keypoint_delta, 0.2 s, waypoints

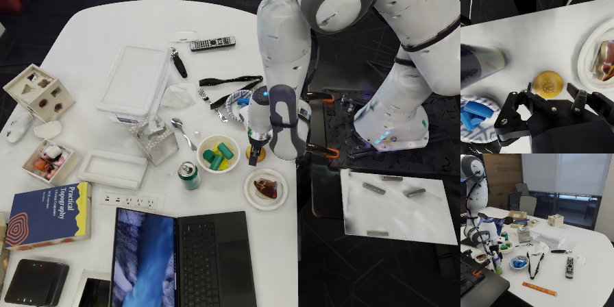R 92 986 500, 0 100 0, -25 0 -97, 88. Camera 994, 0 89 45, 100 0 0

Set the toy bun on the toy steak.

R500502500491500461510500540
